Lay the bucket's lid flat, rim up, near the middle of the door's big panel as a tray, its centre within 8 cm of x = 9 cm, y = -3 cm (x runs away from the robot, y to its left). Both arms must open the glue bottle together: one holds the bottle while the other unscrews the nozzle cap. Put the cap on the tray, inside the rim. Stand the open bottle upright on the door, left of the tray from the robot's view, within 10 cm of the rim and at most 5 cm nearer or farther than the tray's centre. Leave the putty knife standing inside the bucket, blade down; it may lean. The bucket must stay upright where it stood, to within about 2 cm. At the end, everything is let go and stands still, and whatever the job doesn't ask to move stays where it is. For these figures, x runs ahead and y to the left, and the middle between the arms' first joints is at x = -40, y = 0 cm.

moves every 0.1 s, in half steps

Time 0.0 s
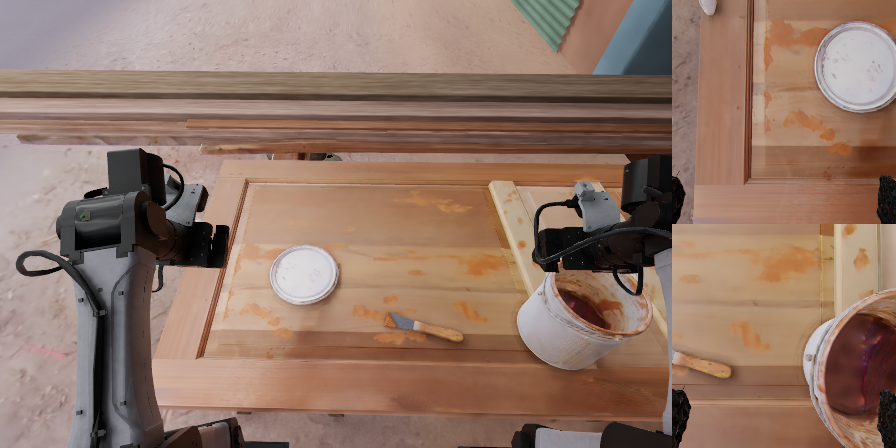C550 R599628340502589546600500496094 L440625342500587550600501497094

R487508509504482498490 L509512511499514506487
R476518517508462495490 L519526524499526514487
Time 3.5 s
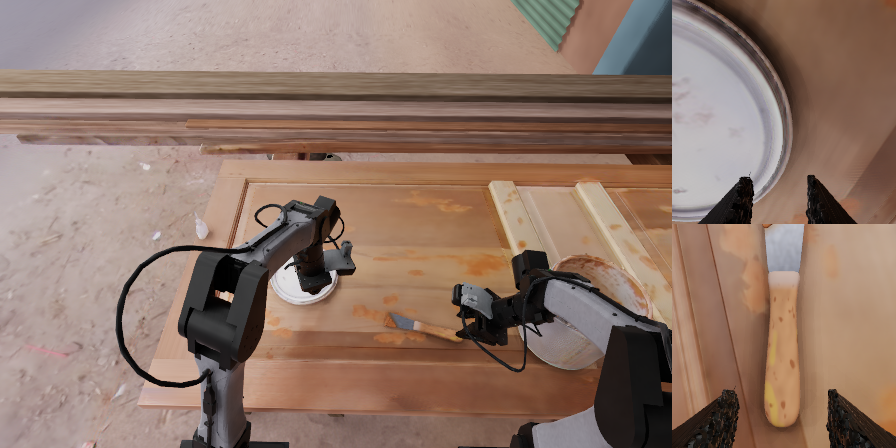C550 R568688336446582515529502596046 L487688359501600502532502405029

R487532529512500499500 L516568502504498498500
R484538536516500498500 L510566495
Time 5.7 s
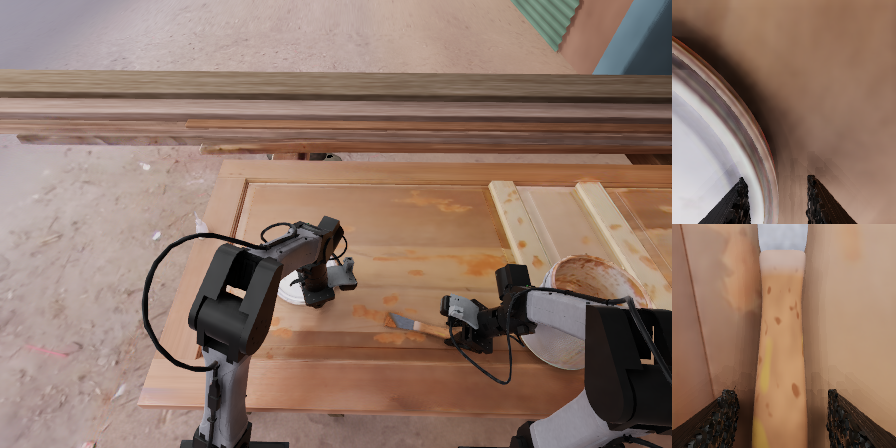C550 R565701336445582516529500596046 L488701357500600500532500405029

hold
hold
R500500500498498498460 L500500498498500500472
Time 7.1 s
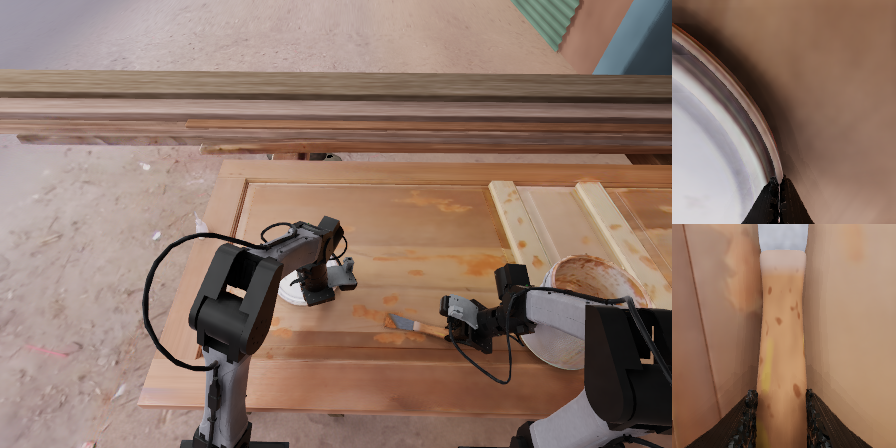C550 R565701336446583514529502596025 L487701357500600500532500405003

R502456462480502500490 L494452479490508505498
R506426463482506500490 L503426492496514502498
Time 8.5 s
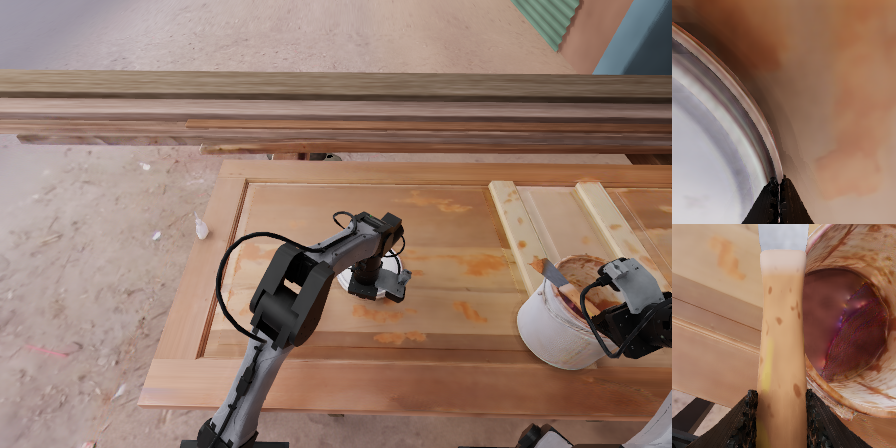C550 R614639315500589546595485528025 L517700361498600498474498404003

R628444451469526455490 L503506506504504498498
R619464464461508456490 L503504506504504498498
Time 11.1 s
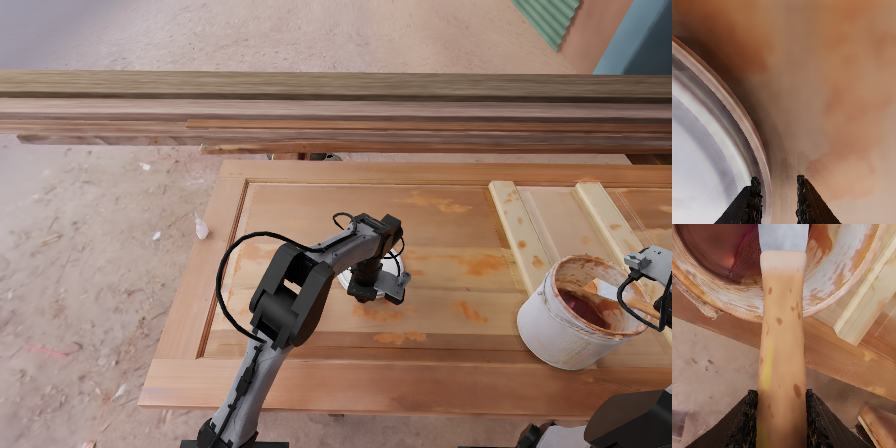C550 R636635314531594513579467552025 L516701360498600497472497404019

R535536543434452463490 L491482491496500502500
R533544549428446461490 L502456502502498498500
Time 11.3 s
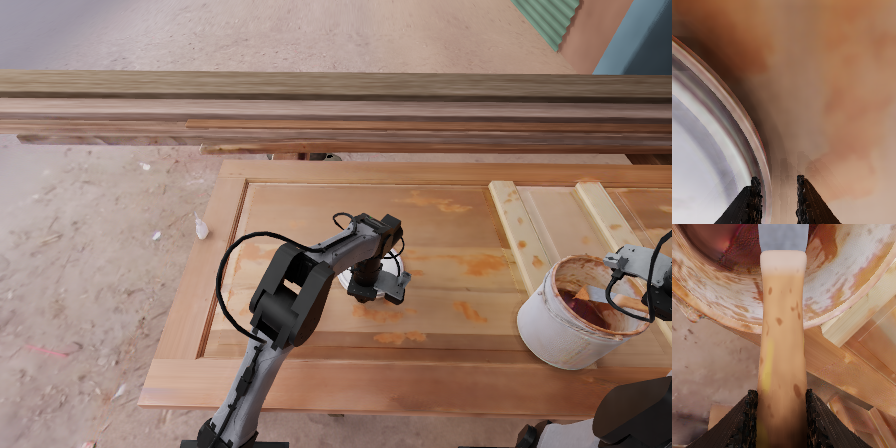C550 R638637319537593505567469567025 L516701360498600497472497404019

R532556555422442464490 L513430513505498491500
R534568555423450472490 L506408538515480472500
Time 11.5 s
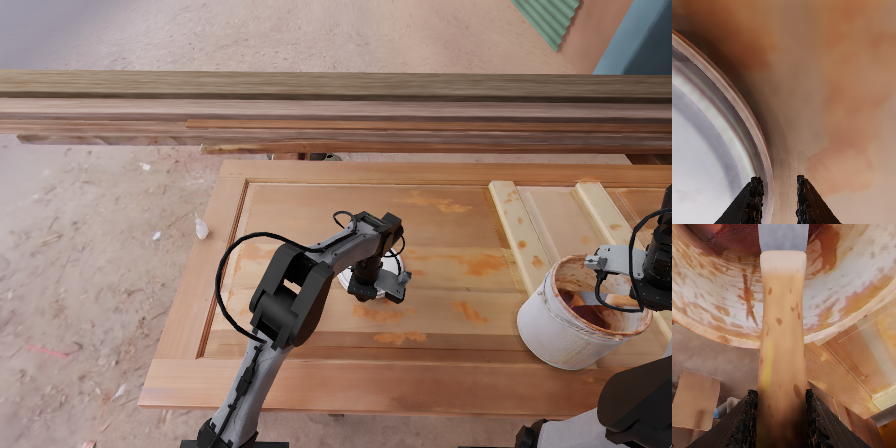C550 R639641325544590498554476581025 L517699361499600498472498404019

R537572548429460479490 L496396561524464455500
R534564533444472484490 L445396568526440439500
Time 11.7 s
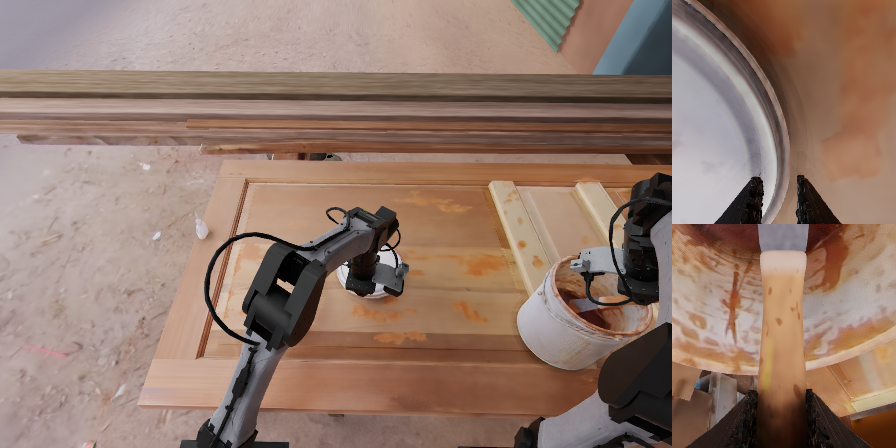C550 R641647330548587489545487588025 L514696363506600501480502402019

R528552521456480486490 L406394578531422426500
R515536507467486489490 L378398581536412422506
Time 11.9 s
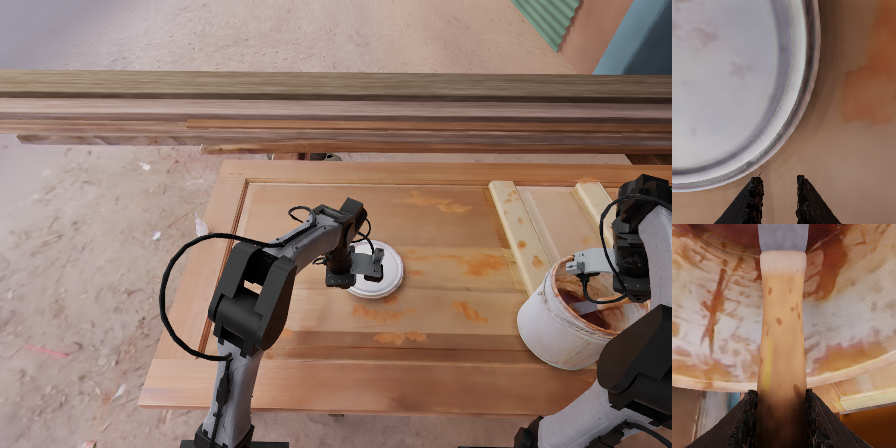C550 R643650333550585486541491591025 L502692366518598507502507400021

R508532495471492493490 L372404588540410419506
R501528490476494496490 L374408589548416419506
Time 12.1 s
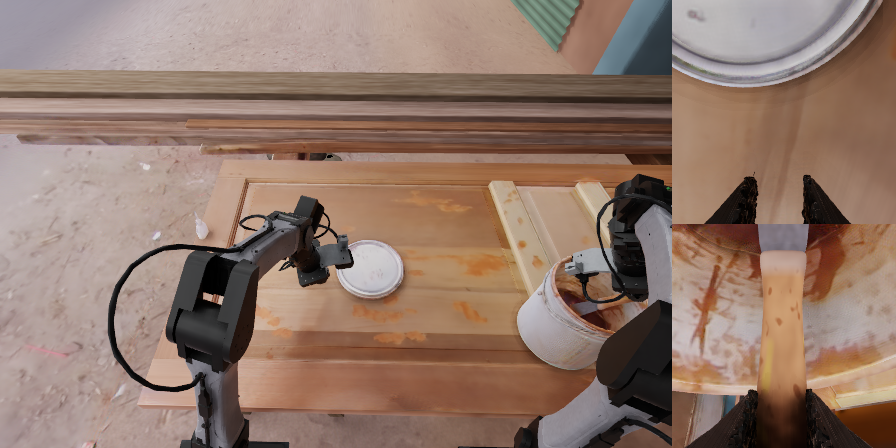C550 R644651333551585486539492592025 L491690368526595515522510403025

R499526486476496496490 L374408589552420420500
R499524486478496498516 L369404590558428424500
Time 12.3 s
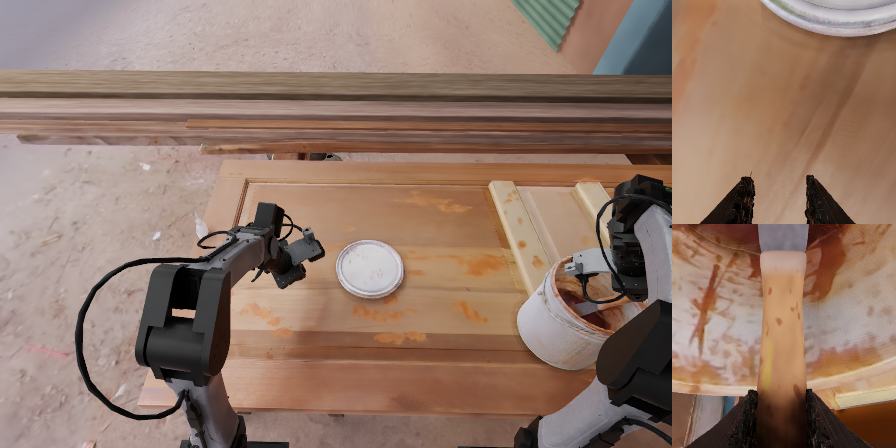C550 R644651333552584485539492592025 L474689372537587533552511415028

R499524486478496498516 L367396592565434429500
R499524486478496498514 L363392591570442435506
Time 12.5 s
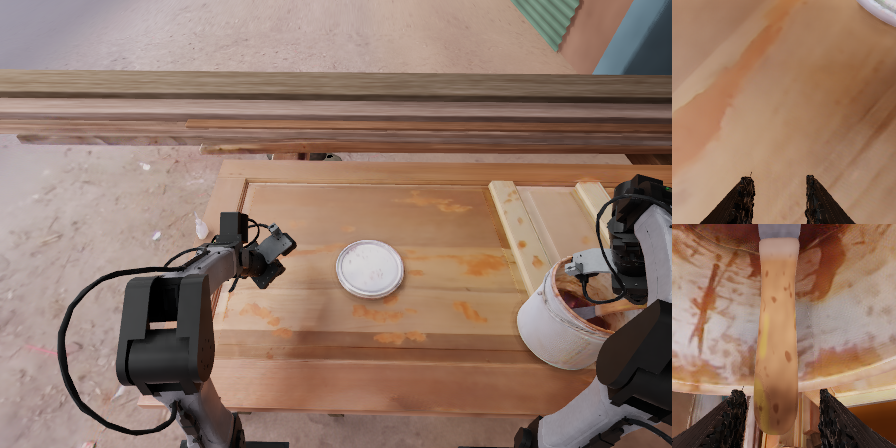C550 R644651333552584485539493592039 L461688376540577549570509429029

R499524486478498498500 L358388585572448440506
R488516481478500502500 L355388579575458448506
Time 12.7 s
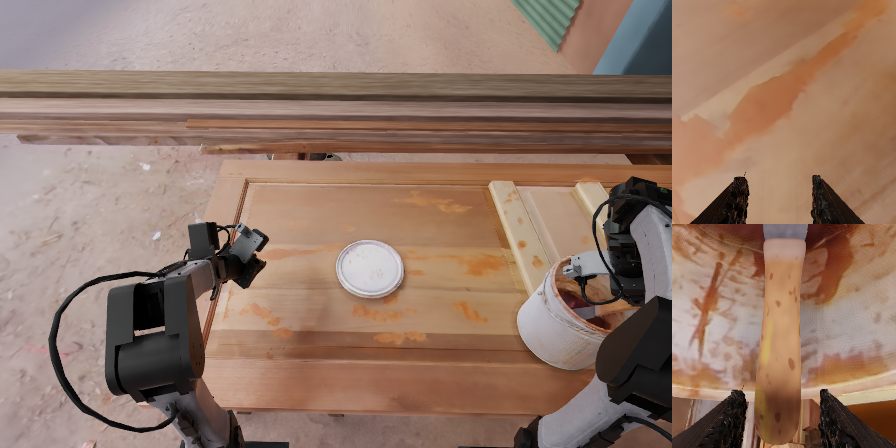C550 R644653333553583482538496593039 L448686380539566565582507443034

R479504476483502506500 L355390575576466454500
R457480492509514509500 L356410567570476461500
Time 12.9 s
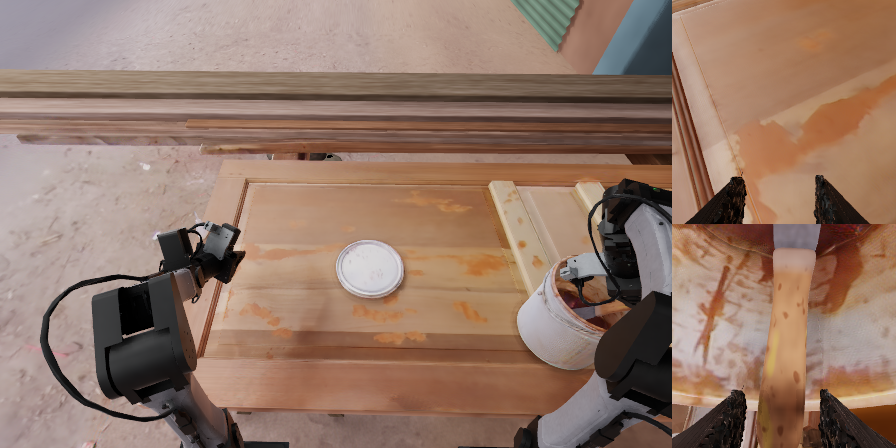C550 R643654333552583479537500593039 L435682385536551578589506455036

R441462512535526510500 L357432559563484463500
R406446522561528510500 L355446555559490472500
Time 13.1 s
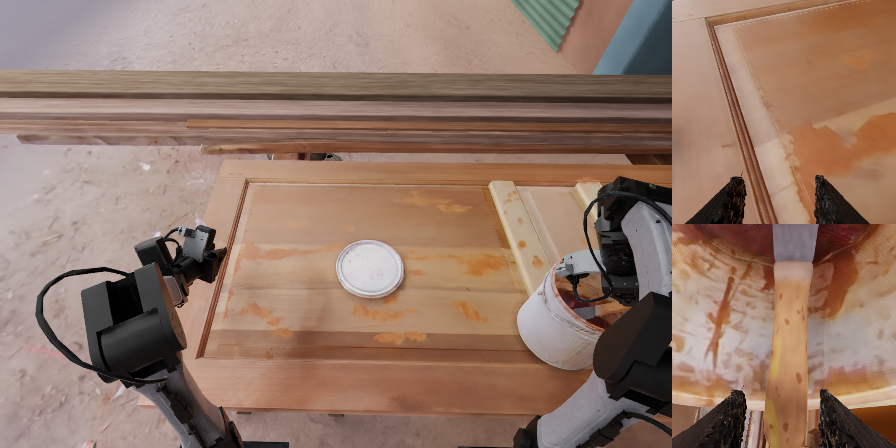C550 R639652334551584482541495591039 L423684387533541585593500463036

R375436521577528510500 L348442562560494480500
R362438506576518512500 L367462574553496490500
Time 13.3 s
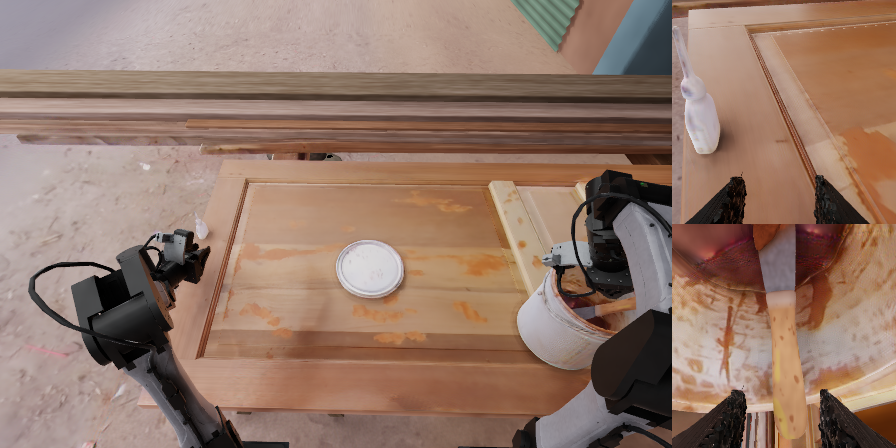C550 R630648336550587494544480588039 L410687391531531590595496469036

R367450502568512515500 L393490575544500497500
R404474502548508515500 L448506558530504499500
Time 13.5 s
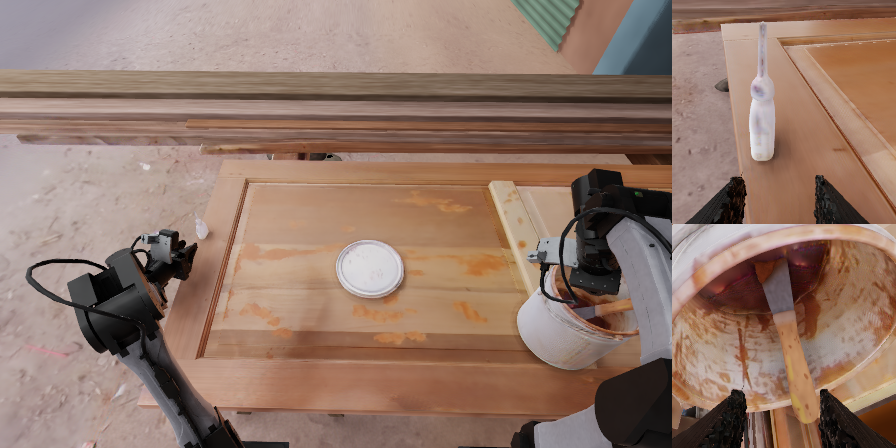C550 R620644335549587507544469584039 L402691396529524592595496471036

R434490503532506515500 L480508542522508498500
R464496506521508512500 L495480525518508502500
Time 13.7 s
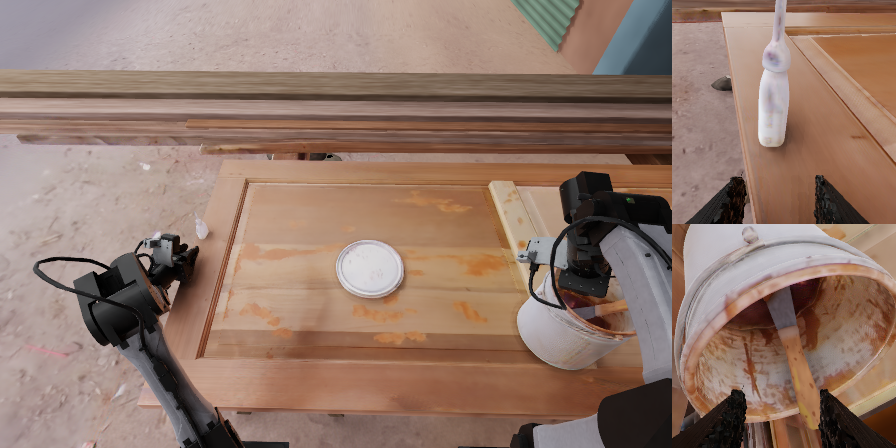C550 R616644335547588511545466583039 L401697398530524592595493470036

R478492504517506510500 L496454522521506506500
R486488503517506508500 L496444519519506508500
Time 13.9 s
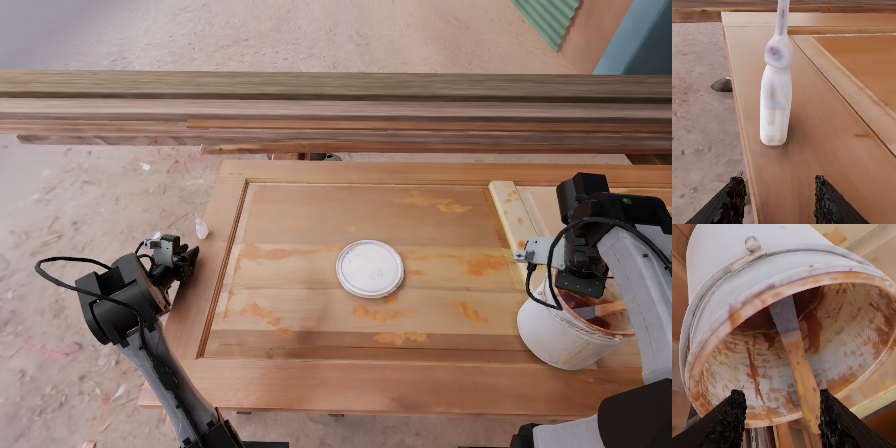C550 R615644336547588511546466582039 L401697398531523592595494470036

R486488503517504508500 L496446519519506506500
R488488503515504507500 L494450517517506506500
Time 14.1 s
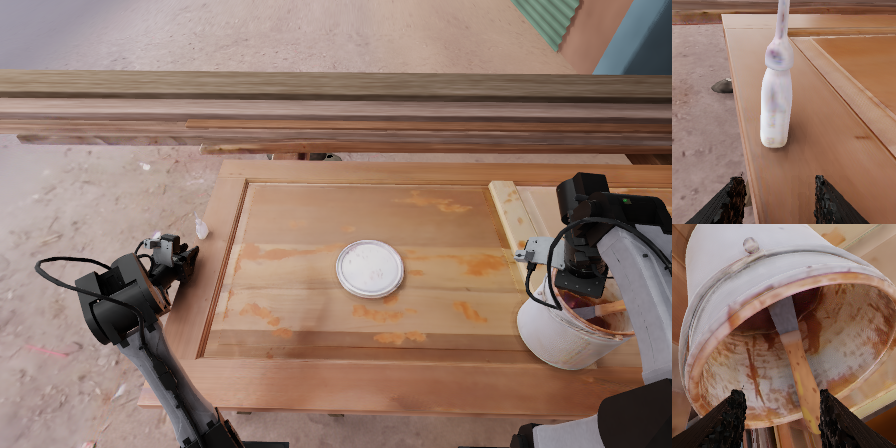C550 R615644336546588511546465581039 L401696399531522593595494470036

R488488501515504507500 L494450517517506506500
R490488501513502507500 L495456515515504507500
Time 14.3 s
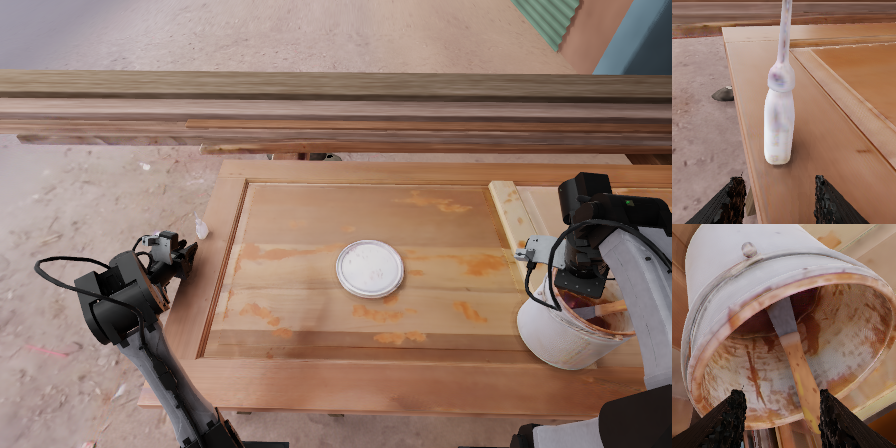C550 R614643336545588514547463580039 L400693400532519593595497468036

R492492501509502505500 L499470508510502503500
R496498502 L500482504
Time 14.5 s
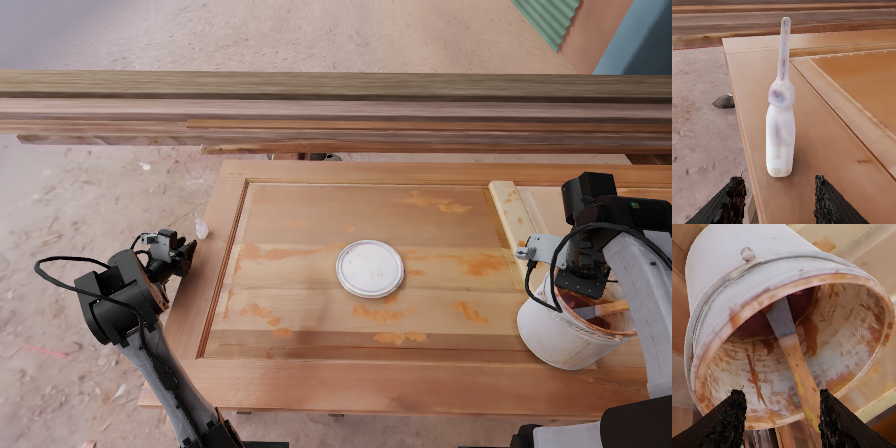C550 R613642336544588516548461579039 L400692400532517593595498468036

L498488502
L498494500
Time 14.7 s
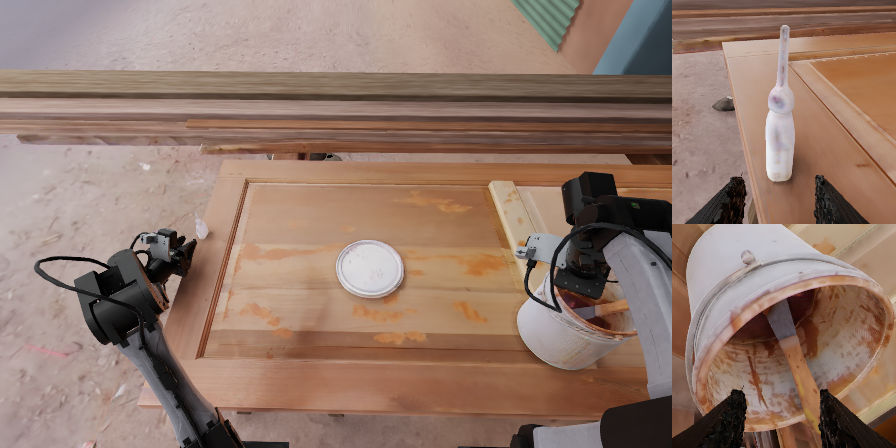C550 R613643336544588516549461578039 L400691400532516593595498468036

L498496500
L498496500
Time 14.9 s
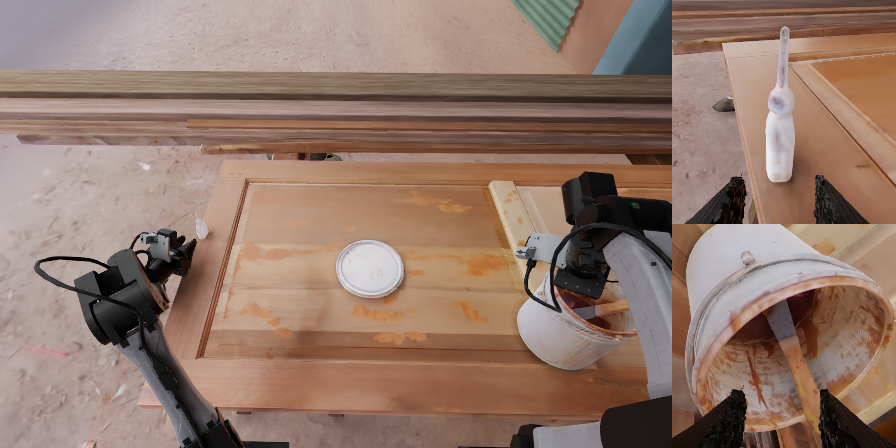C550 R613643336544588517549461578039 L400691400532516593595498467036

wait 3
L488498517500480502500
L473498533502460504500
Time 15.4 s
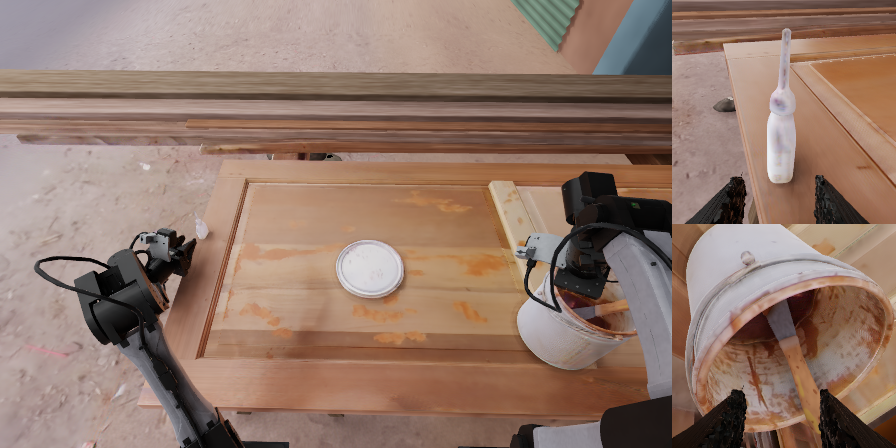C550 R613643336544588517549461578039 L400690401530516594595499470036

L495514547500462502500
L526532554496472498500
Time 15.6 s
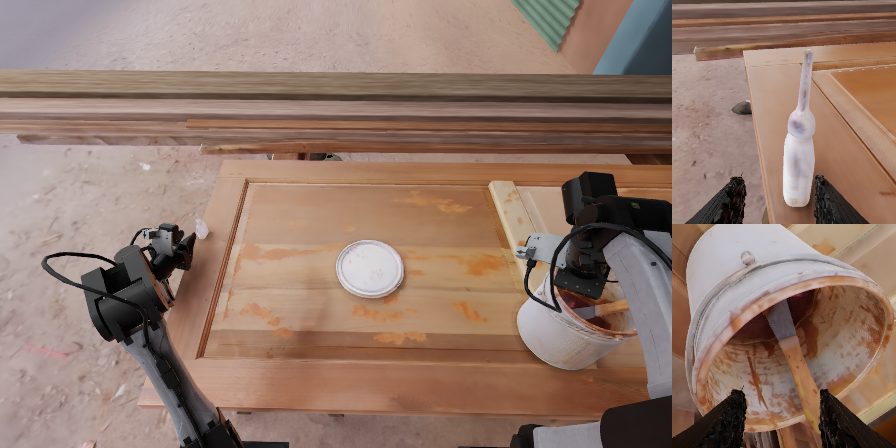C550 R613643336544588517549461578039 L400689405523515596597501477036

L531542549494482497500
L518546542494486497500
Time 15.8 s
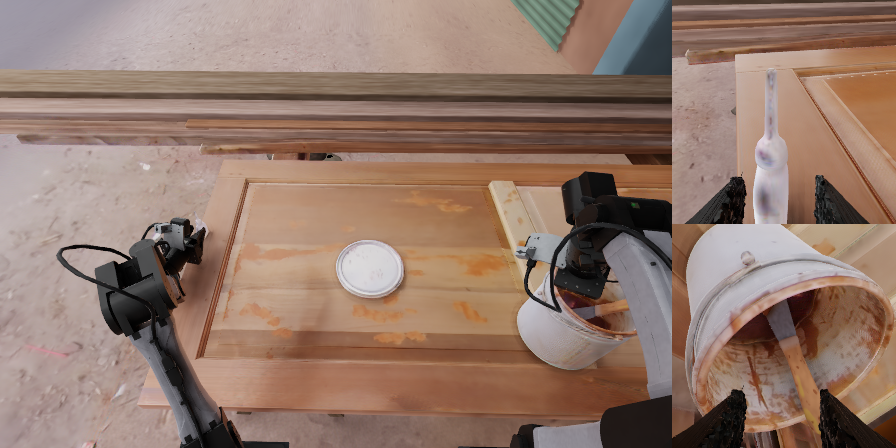C550 R613643336544588517549461578039 L405689409522514596597500477036

L495542529494486497500
L488536517496488498500
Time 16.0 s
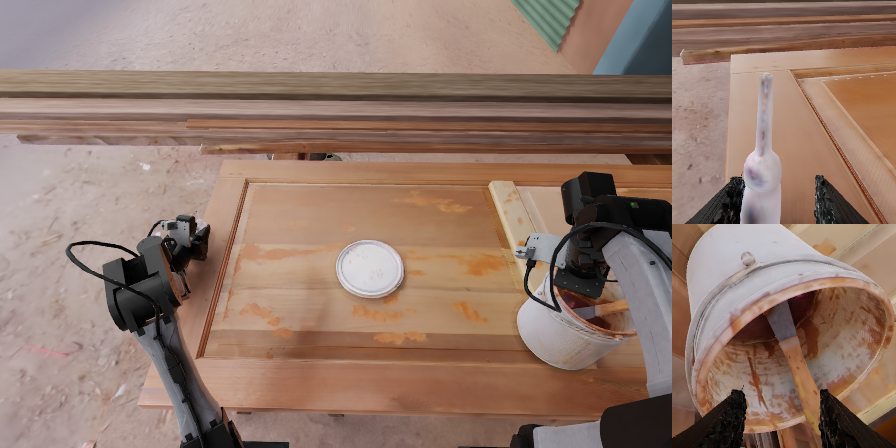C550 R613643336544588516549462578039 L407690412522514596597500478036

L485534508496488498500
L488538503494490499500
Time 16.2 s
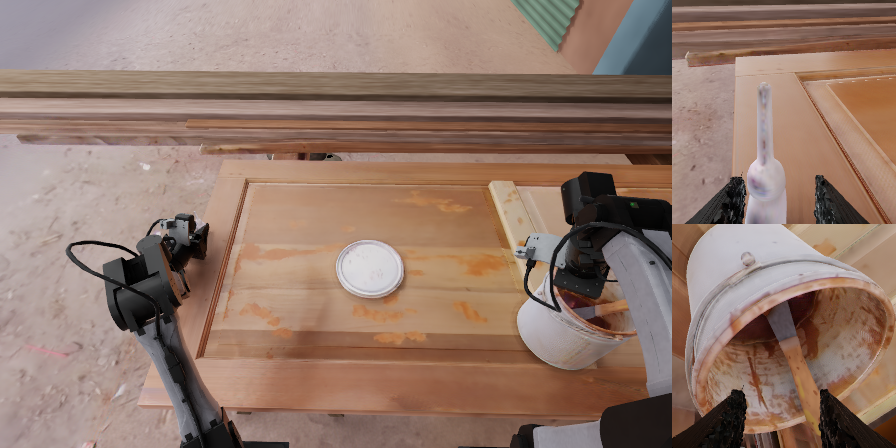C550 R613643336544589516549462578039 L406690413521514597598500479036

L488538501494492499500
L488538499494492499500
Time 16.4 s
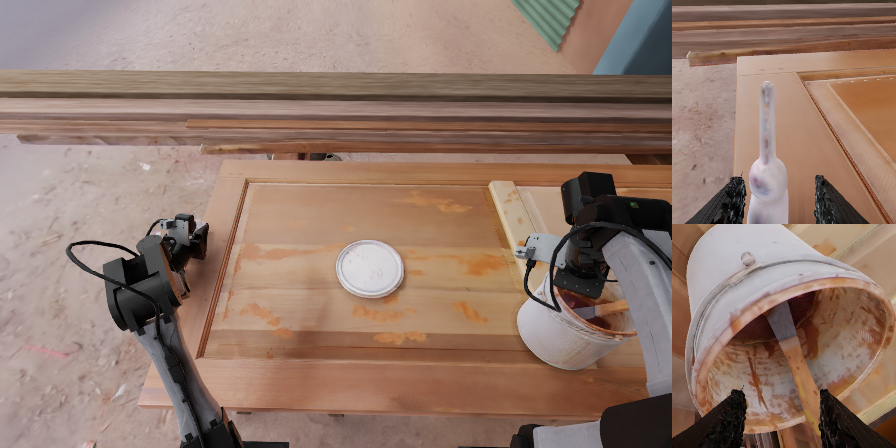C550 R613643336544589516549462578039 L406690413520514597598500480036

L490538499494492499500
L492540499494492497500
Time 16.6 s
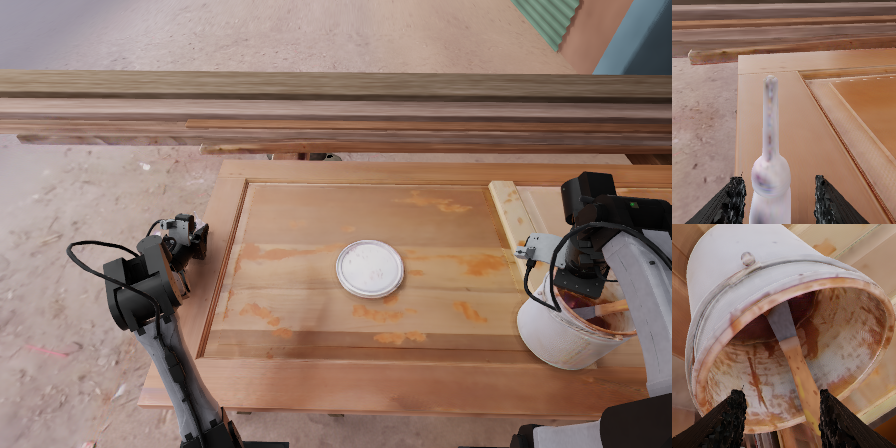C550 R613643336544589516549462578039 L405691413519515597598500481036

L492534499494494499500
L492518499
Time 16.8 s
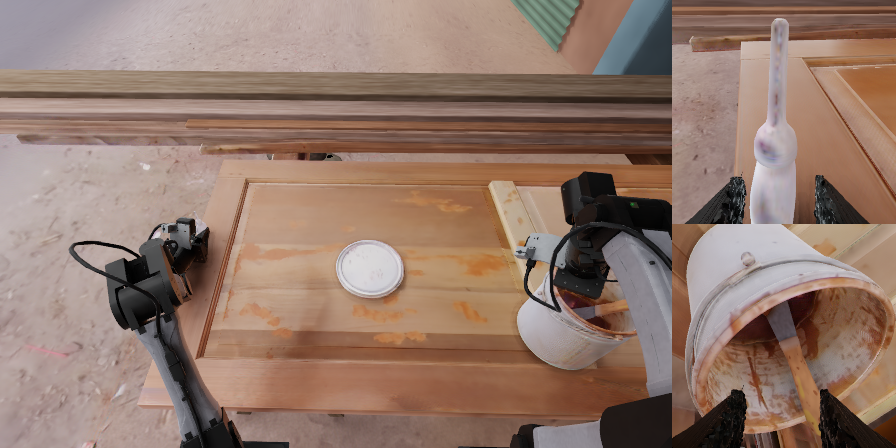C550 R613643336544589516549462578039 L405695413518517597598499482036

L496502500
L498496502
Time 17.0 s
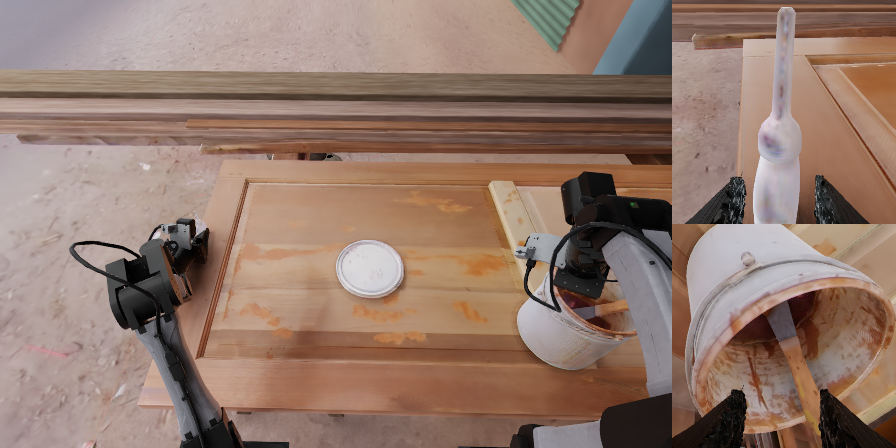C550 R613643336544589516549462578039 L405695413517517597599499483036

hold
hold
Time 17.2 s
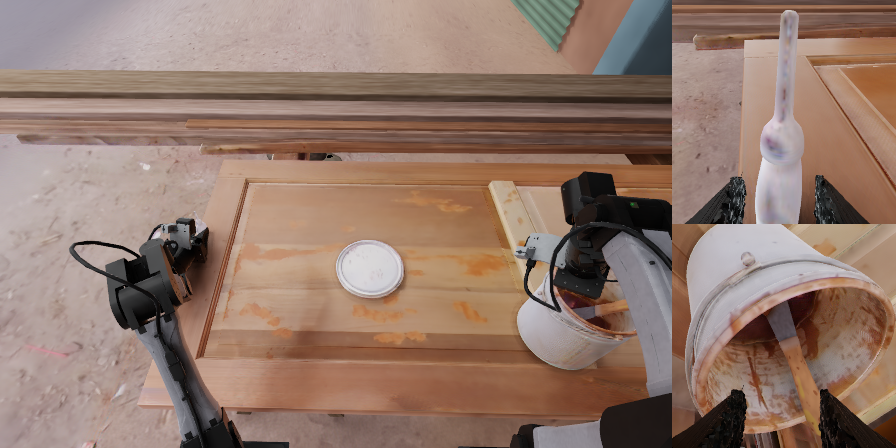C550 R613643336544589516549462578039 L404695413517517597599499483036

hold
hold
hold
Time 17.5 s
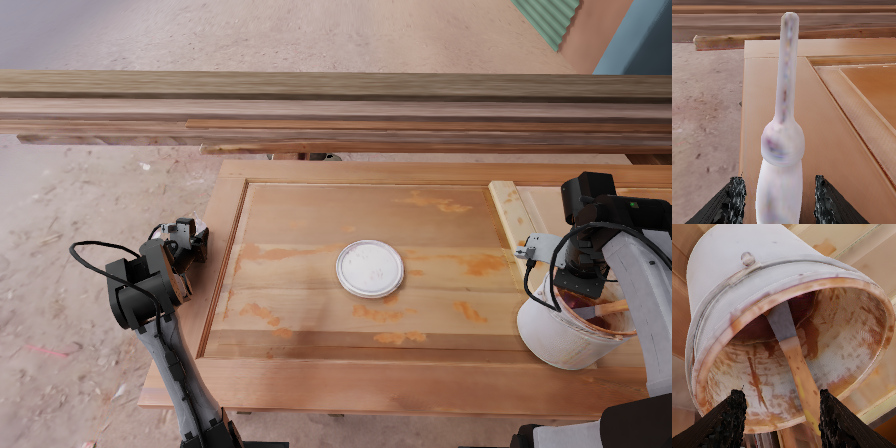C550 R613643336544589516549462578039 L404695413517517597599499483036

L502498500500500500464
L502498500500500500464
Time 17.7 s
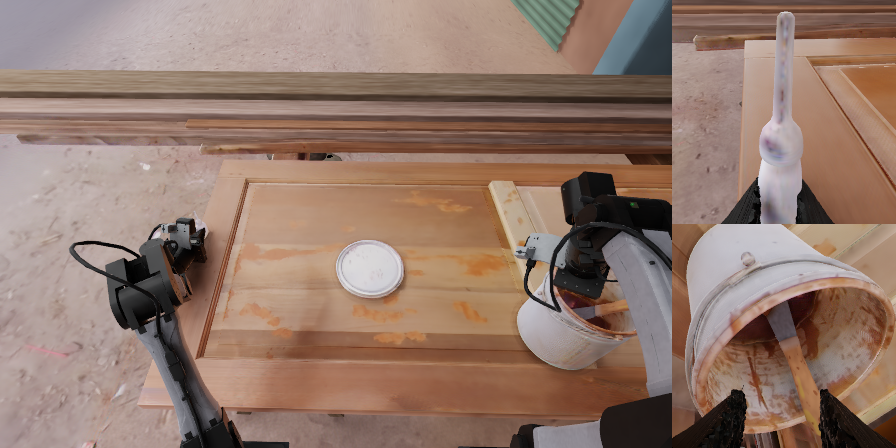C550 R613643336544589516549462578039 L404695413517517597599499483014

L500498498500500500486
L500498498500500500488
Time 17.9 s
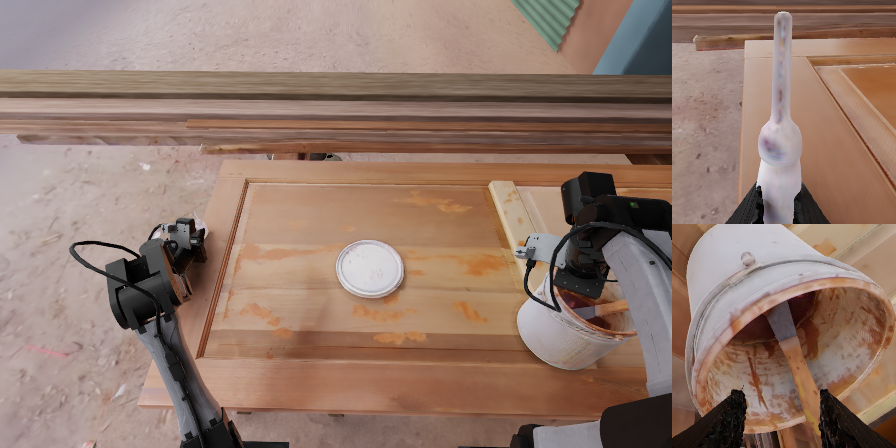C550 R613643336544589516549462578039 L404695413517517597599499483013

L500500498500500500488
L502500500500500500488
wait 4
L502498498496500496490
L502498496491500495490
L492466497494492497490
L482434498496484496490
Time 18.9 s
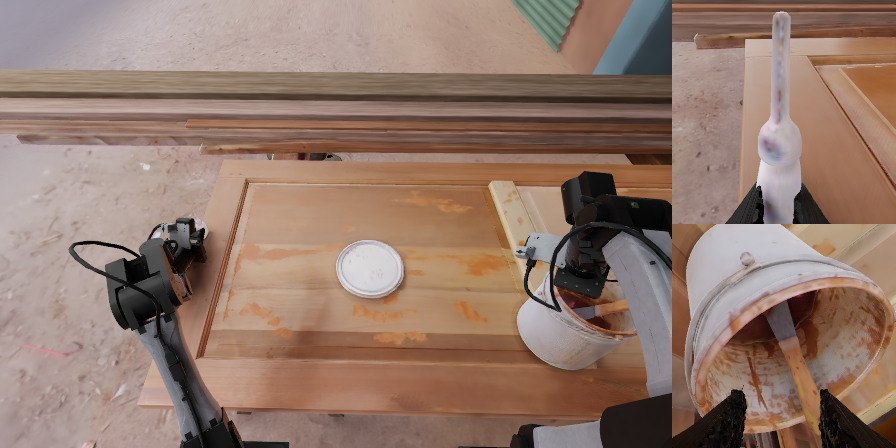C550 R613643336544588516549462578039 L404694413516518597599498485013

L506424479491470493490
L534420458491460491490
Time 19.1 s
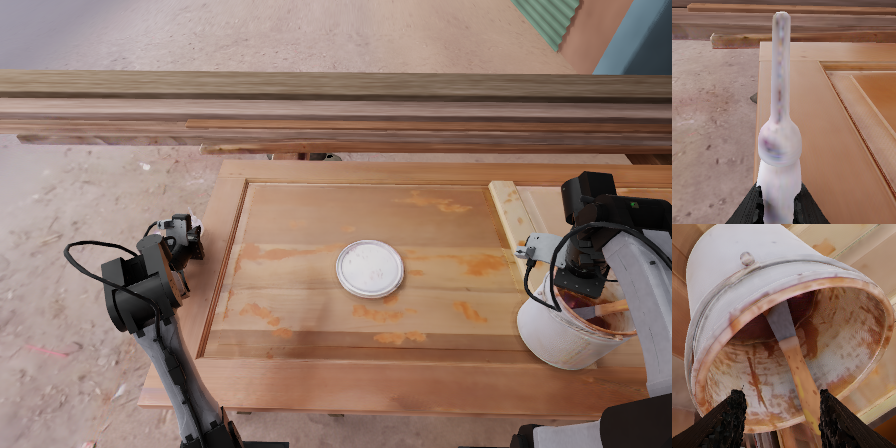C550 R613643336544588516549461578039 L404689411508520598600497492013

R474502499509522513500 L586444433482456486490
R445506498521544526500 L617468422476456484490
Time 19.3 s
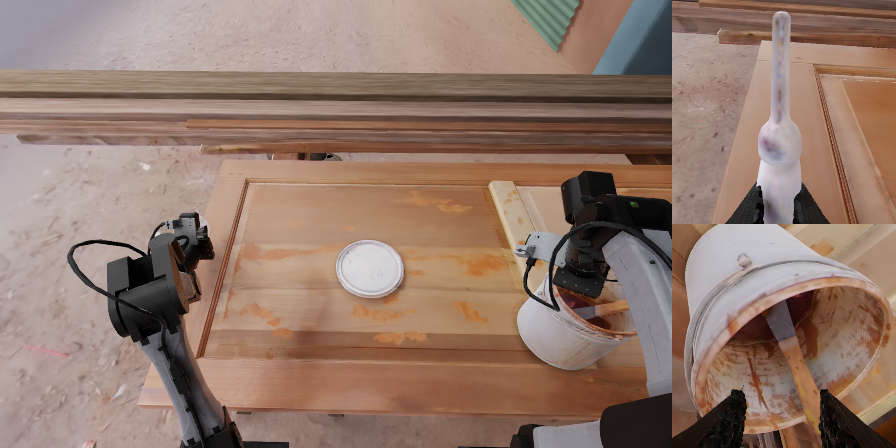C550 R612642337543588517552460575039 L413686405501525597600494500013

R394504509533568543500 L627484410474456487490
R355506517538584558500 L621486405477456490490
